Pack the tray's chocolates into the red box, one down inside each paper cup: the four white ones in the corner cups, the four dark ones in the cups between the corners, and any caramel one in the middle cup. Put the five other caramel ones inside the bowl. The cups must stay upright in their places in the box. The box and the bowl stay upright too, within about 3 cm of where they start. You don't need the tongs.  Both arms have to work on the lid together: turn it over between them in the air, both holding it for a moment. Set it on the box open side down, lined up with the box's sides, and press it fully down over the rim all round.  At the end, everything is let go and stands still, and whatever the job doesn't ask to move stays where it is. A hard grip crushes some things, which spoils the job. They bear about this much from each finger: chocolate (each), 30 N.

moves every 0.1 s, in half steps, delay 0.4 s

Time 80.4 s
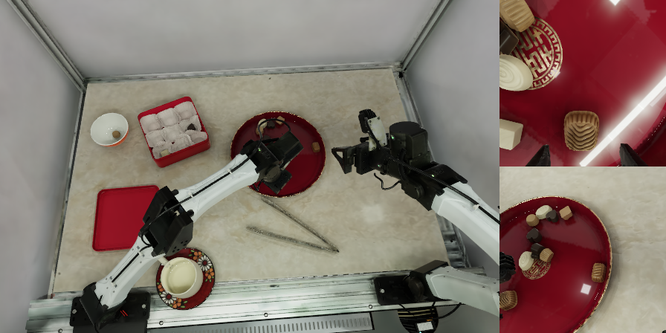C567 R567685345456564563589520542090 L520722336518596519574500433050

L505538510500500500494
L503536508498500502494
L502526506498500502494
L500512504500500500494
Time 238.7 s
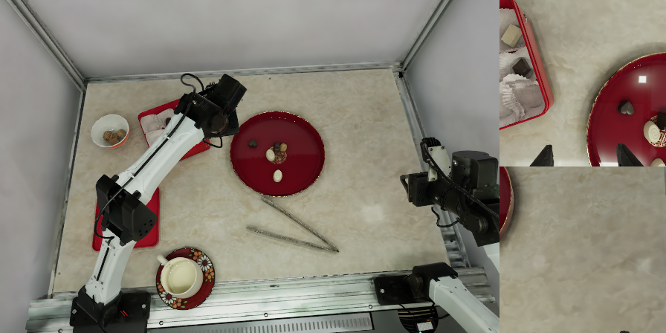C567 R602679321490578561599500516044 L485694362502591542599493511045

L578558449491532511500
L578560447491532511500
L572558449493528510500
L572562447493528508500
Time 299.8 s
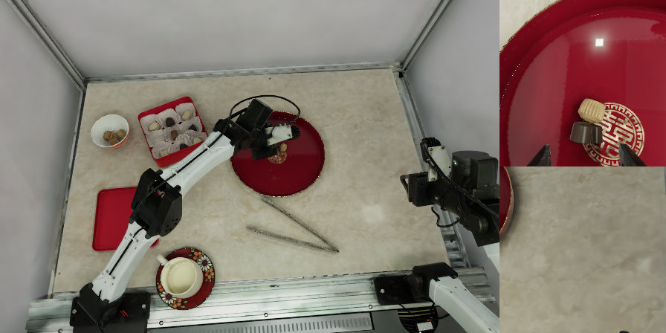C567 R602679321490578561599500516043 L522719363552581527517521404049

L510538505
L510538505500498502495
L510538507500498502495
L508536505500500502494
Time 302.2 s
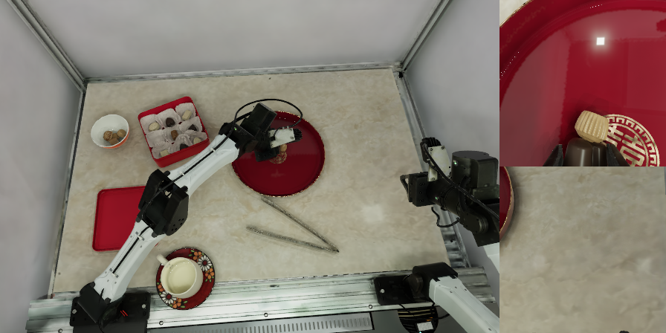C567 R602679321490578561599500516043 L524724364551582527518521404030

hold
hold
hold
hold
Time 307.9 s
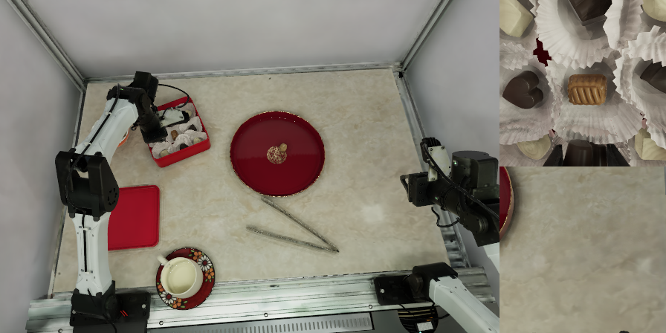C567 R602679321490578561599500516043 L430721371504599513537511408030

L487512489495498508500
L489508491496498506500
L493506491
L494504494
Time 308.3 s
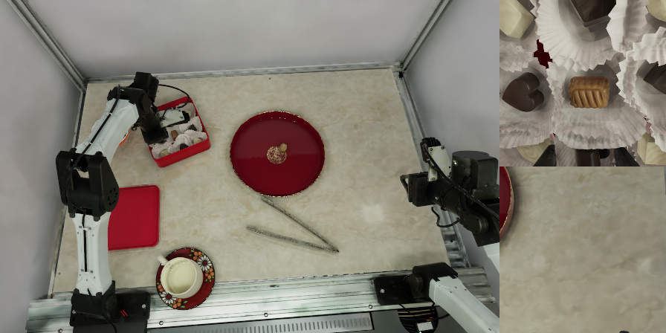C567 R602679321490578561599500516043 L430722371504599513537511408039

L496504494
L498502496
L500502496
hold
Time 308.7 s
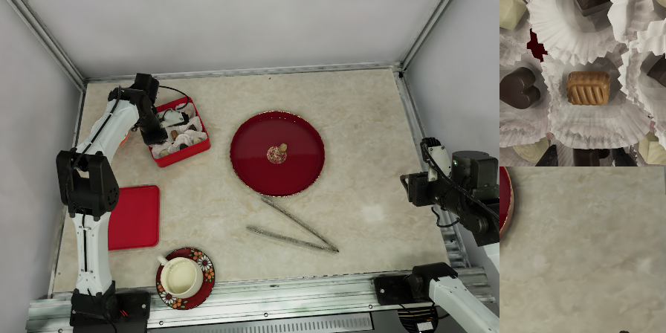C567 R602679321490578561599500516043 L429723371501599513537511408039

hold
hold
hold
hold
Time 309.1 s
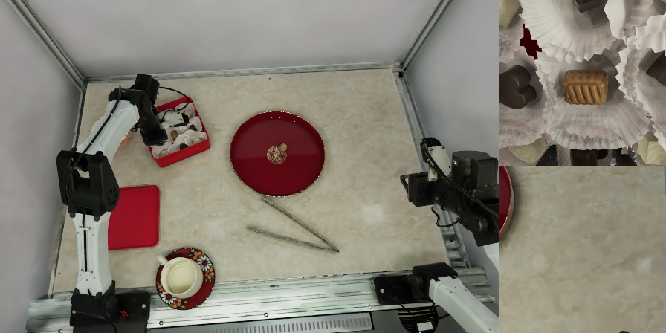C567 R602679321490578561599500516043 L429723370501599512537510408039

hold
L498482500
L496468500
L496440500
L494414504
L495392508508500501500
L494388502506500500500
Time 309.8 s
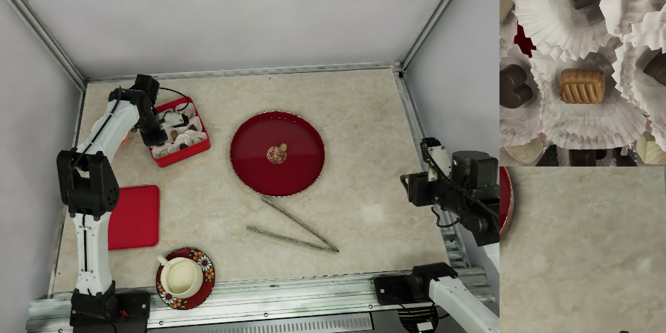C567 R602679321490578561599500516043 L429723369501600510537509408039

L510380499514502499500
L526374500522506496500
L554408500522502494500
L578418507527498488500
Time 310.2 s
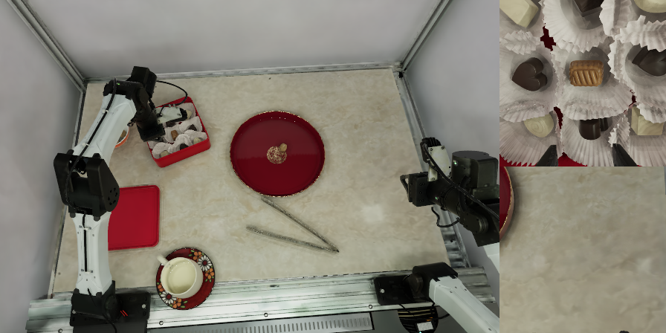C567 R602679321490578561599500516043 L429712370501599512538510408039

L597428513529494486500
L607444515527484482500
L607450521526474476500
L591452522524470476500
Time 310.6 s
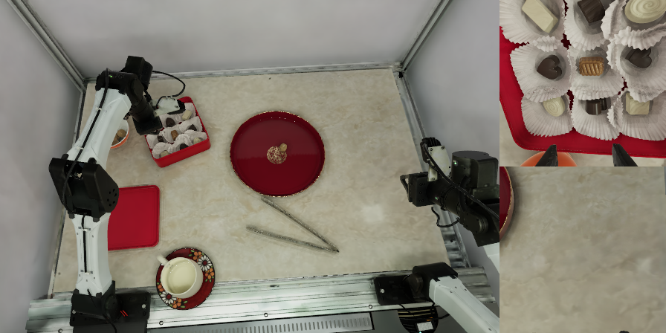C567 R602679321490578561599500516043 L432703370502599516538514408039

L591450522524464472500
L597452519522462469500
L587454518520466471500
L595450515522464469500
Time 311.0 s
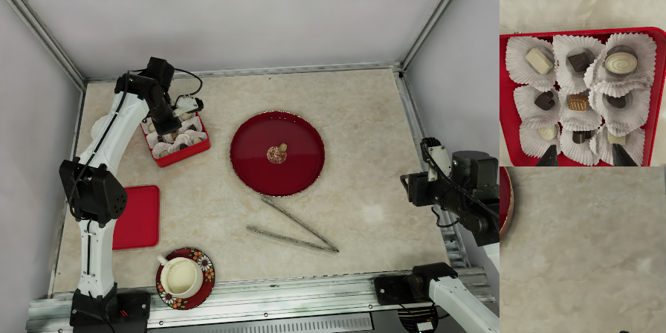C567 R602679321490578561599500516043 L447702370506597522544517412039

L599452513522462467500
L587454514522466469500
L594448510524464468500
L597440513526464466500
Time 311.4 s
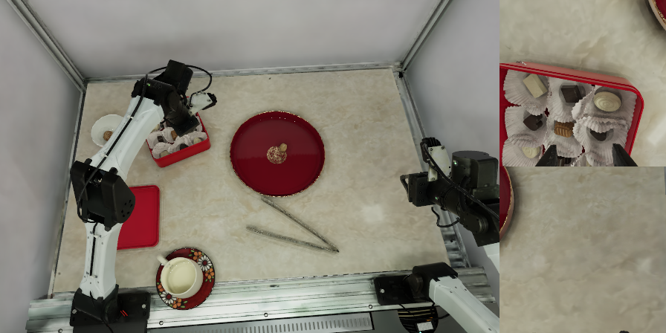C567 R602679321490578561599500516043 L459702371510596527559516421039

L585436514526466468500
L591430512528464468500
L594430510530464468500
L590432510528464468500
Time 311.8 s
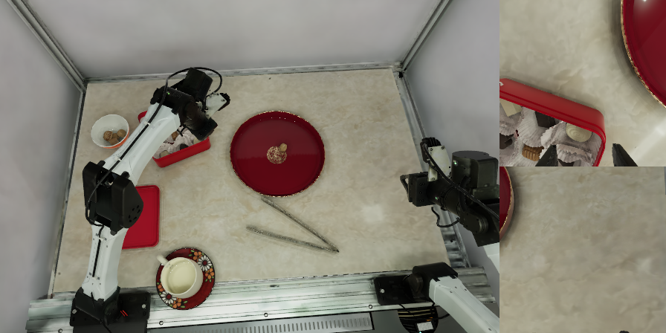C567 R602679321490578561599500516043 L471706369514594530572511431039

L594434504528466468500
L598436503528466466500
L594442502526466466500
L594448498524466466500
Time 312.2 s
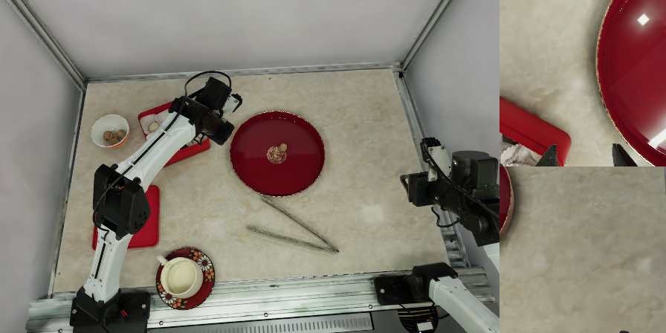C567 R602679321490578561599500516043 L484707367517592536582508443039

L596452499524466466500
L592462498522468467500
L593478494518472471500
L591496492516478475500
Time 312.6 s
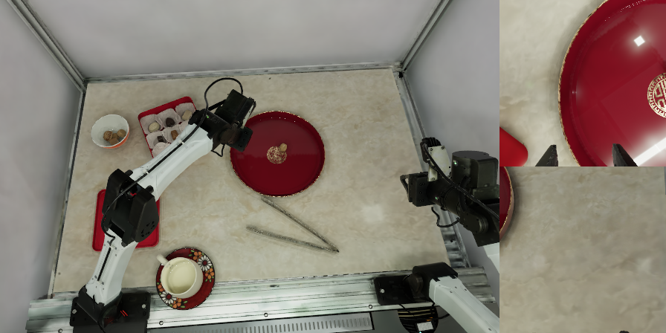C567 R602679321490578561599500516043 L497707363520588543589502455039

L585508494513480479500
L566498505513486481500
L557484510515490483500
L551470518517494483500
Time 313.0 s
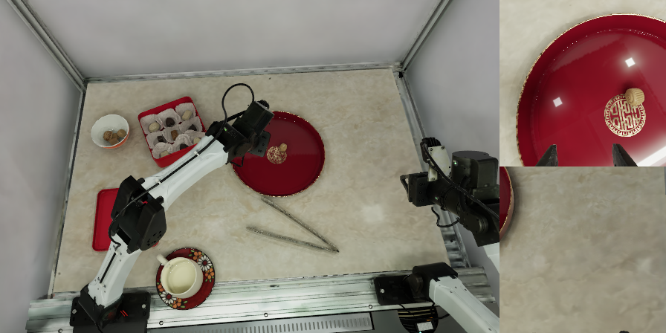C567 R602679321490578561599500516043 L510706359523584549593495465039

L553468518519498483500
L549474515517498485500
L547478509517500487500
L545478509515502487500
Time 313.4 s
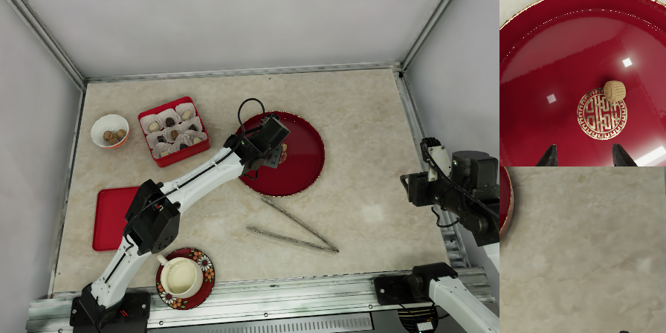C567 R602679321490578561599500516043 L516713355523584549595493468039

L541474511515500487500
L539474515515500489500
L537476513515500489500
L539474513515500489500
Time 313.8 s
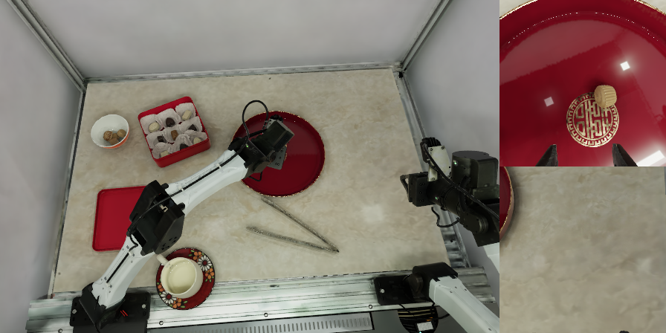C567 R602679321490578561599500516043 L520715355524583550594492468039

L535468512515500489500
L531464516515500489500
L527462518515498487500
L527460520515498487500
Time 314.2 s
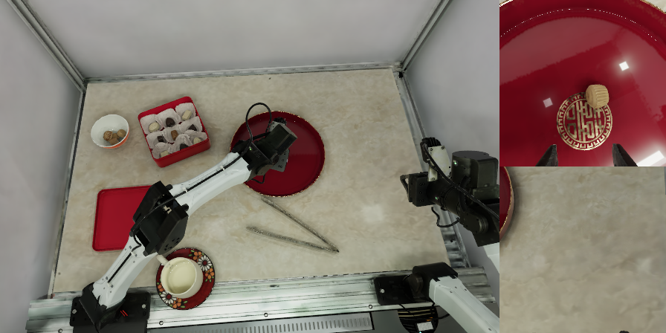C567 R602679321490578561599500516043 L522717354525583550594492467039

L525460520515498487500
L525460518513498489500
L521464515513498489500
L517468511511500493500
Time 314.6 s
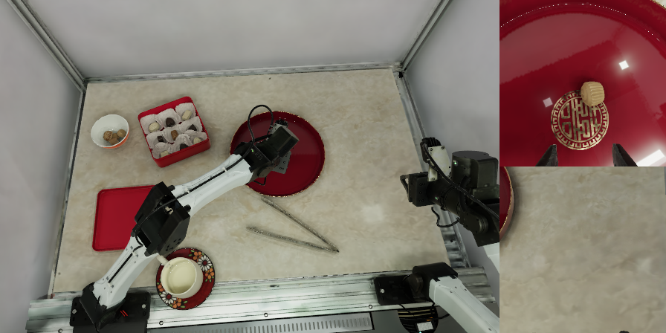C567 R602679321490578561599500516043 L522718354525583550594492466039

L510484507506500494500
L502490502
L500494500
L496496500
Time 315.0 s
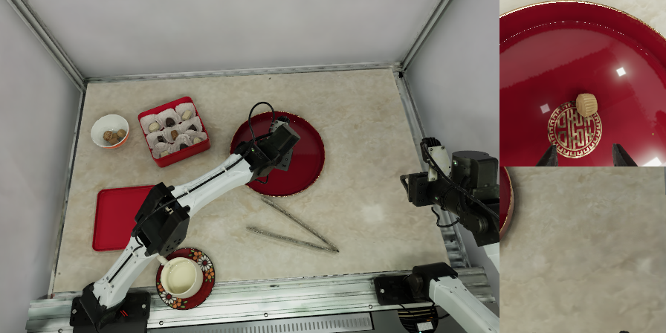C567 R602679321490578561599500516043 L525714356528579554594489467039

L496496498
L496496498
L496498498
L496498498
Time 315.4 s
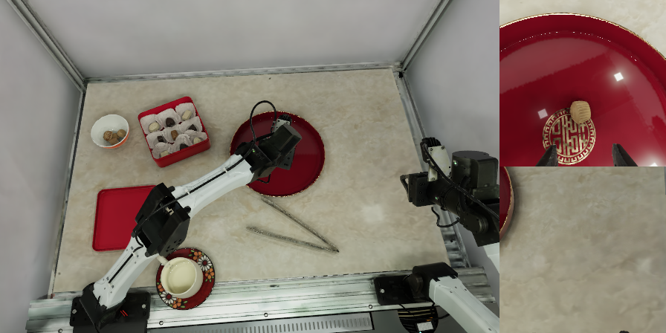C567 R602679321490578561599500516043 L526713356529578555594489466039

L496498498
L496498498
L496498498
L496496498
L498494500
L498492500
L500492500
L500492500
L500492500
L500494500
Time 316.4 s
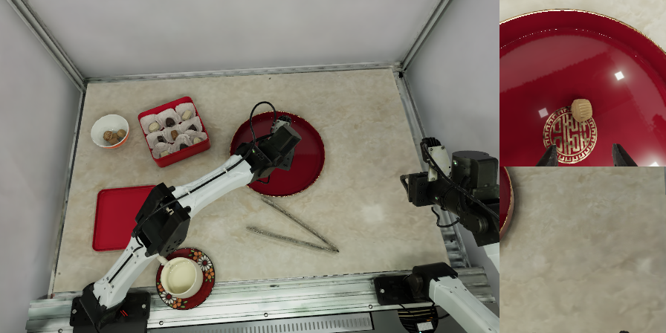C567 R602679321490578561599500516043 L526714356529579555594489467039

hold
hold
hold
hold
L505522510
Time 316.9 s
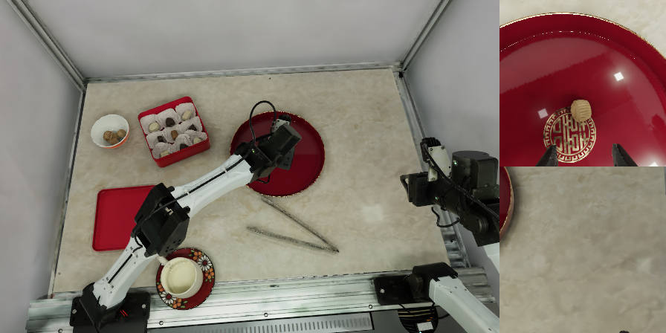C567 R602679321490578561599500516043 L526713356529578555594489466039

L509538521
L512544525
L516556527
L512576527
L506586524494502506500
L504582524494502506500
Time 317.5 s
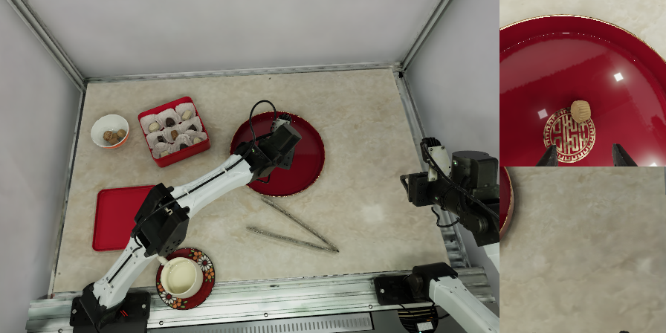C567 R602679321490578561599500516043 L527711357530577556593488466039

L502570522496502506500
L503562518496502504500
L503560516496502504500
L503564514496502504500
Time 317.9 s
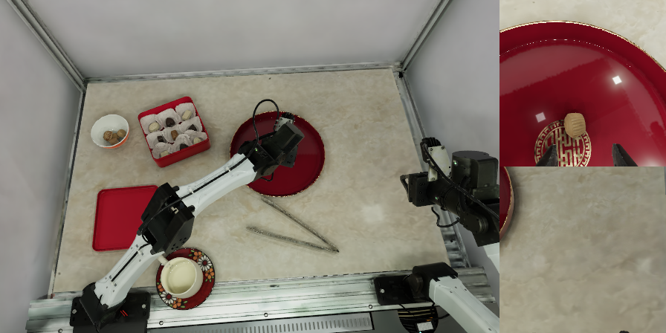C567 R602679321490578561599500516043 L529716359530577556593488467039

L501566514496502506500
L497564512494502506500
L497558510494502506500
L495552508496502506495
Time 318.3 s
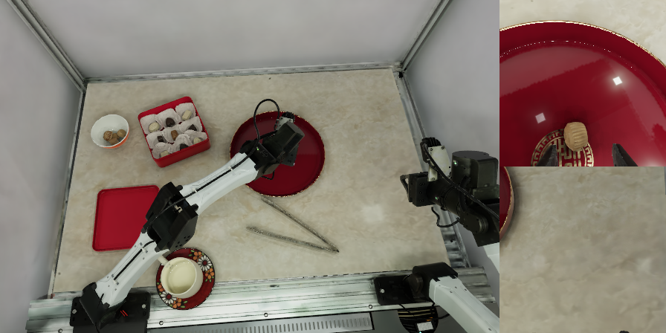C567 R602679321490578561599500516043 L530717361530576557593487467039

L495550508496502506495
L496552506496502506494
L496552506496502506494
L496550504496502504494
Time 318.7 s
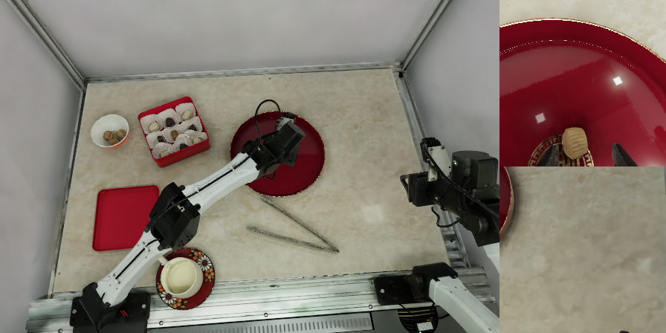C567 R602679321490578561599500516043 L530719362530577557594488467037

L496538502496502504494
L500514502498502500494
L504498502500502498494
L506492500500502498494
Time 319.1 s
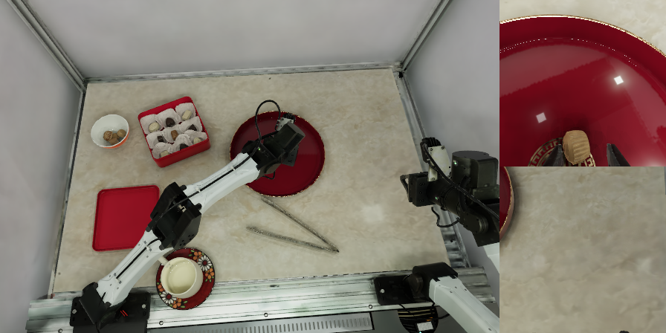C567 R602679321490578561599500516043 L529724362529578556594489467029

L506492500502500498494
L504494500502500498494
L502498500500500500495
L502498500500500500507
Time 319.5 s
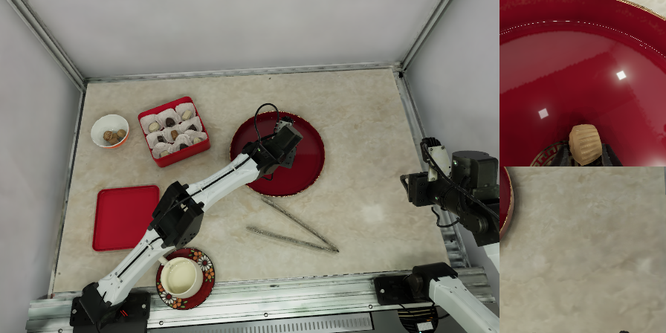C567 R602679321490578561599500516043 L529726363528579554594490466022

hold
hold
L498504498
L498504498
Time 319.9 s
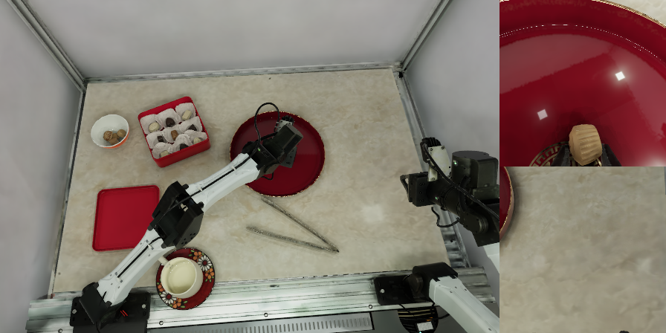C567 R602679321490578561599500516043 L529725363529579555593489466021

L498504498
L498504498
L498504498
hold
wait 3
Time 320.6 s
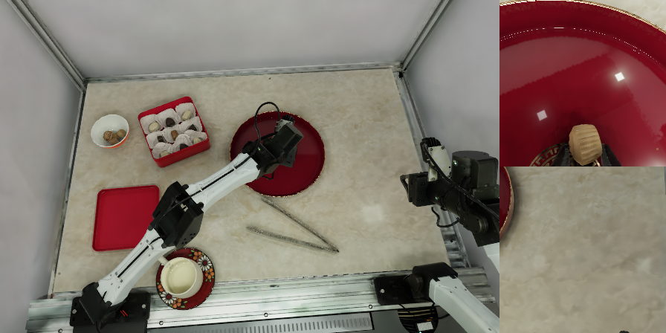C567 R602679321490578561599500516043 L529725363529579555593489466021

L498474496
L497450492
L484412495502498498500
L476374500506496494500
L453350517511494489500
L458354521513494487500
L437360536515492487500
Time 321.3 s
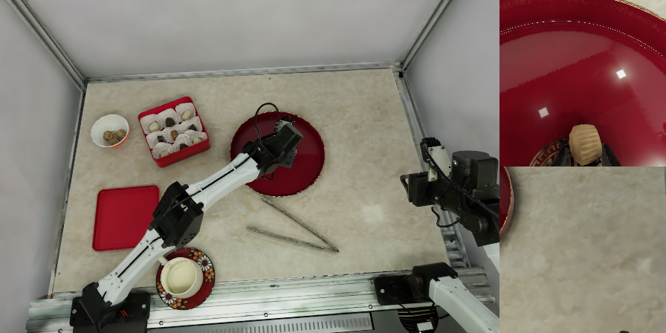C567 R602679321490578561599500516043 L528726362527580553594491466021

L429390543515498489500
L417422538510506495500
L421434535508510497500
L425430537510516495500
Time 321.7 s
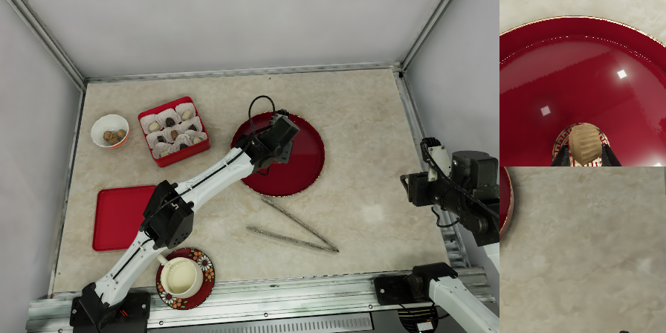C567 R602679321490578561599500516043 L523711364528578556594489468021

L429426537512524495500
L434430530512528495500
L430430531512530497500
L428432529512532497500
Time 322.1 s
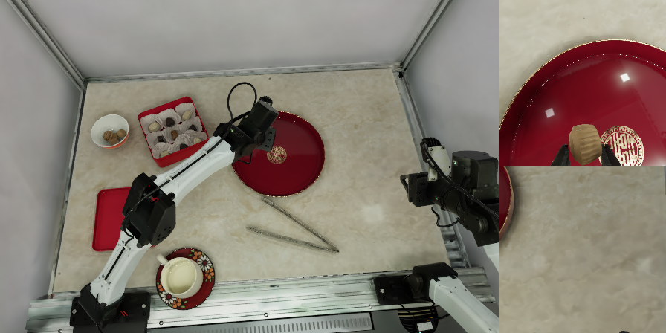C567 R602679321490578561599500516043 L509708370526579555594491468021

L430436523512532499500
L429436519512536499500
L425436515512538499500
L429436509512538499500
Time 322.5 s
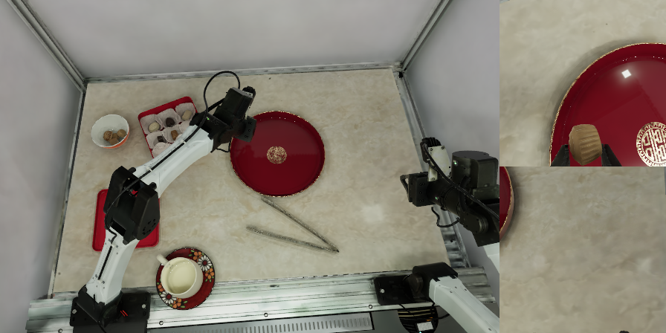C567 R602679321490578561599500516043 L496706375531579552591492459021

L424438503512540499500
L422440497510540499500
L428442491510540499500
L425444489510542499500
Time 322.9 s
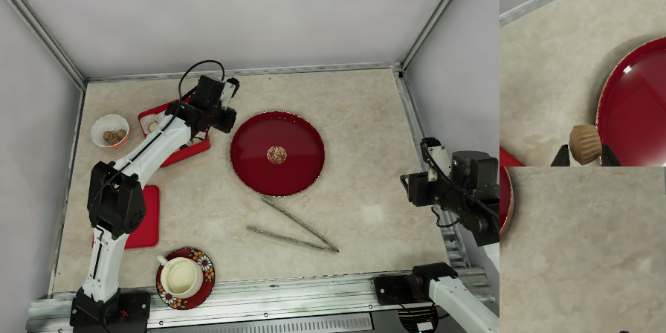C567 R602679321490578561599500516043 L483703381536579550585494447021

L425444487510544499500
L429442485512544499500
L427438487514544499500
L427438487518544497500
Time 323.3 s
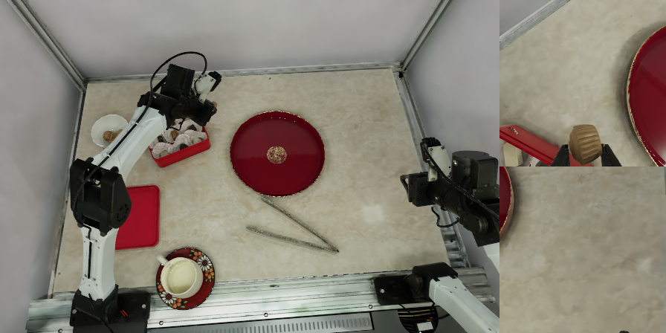C567 R602679321490578561599500516043 L469700384542578546576497436021

L433444483516544497500
L429456479516544499500
L429460477516546499500
L433470477514544499500
